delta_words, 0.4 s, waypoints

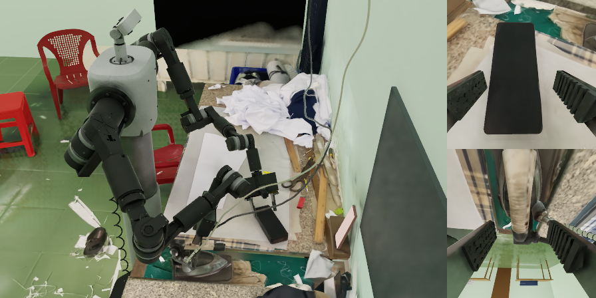R -94 1161 1168, -34 94 -1, 3 0 -100, 60. L 162 1236 1378, 20 77 -61, -94 -1 -33, 80. Camera 1297, 0 56 83, 100 0 0

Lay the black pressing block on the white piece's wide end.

R open 1 L right 2 down 3 tipaway 0
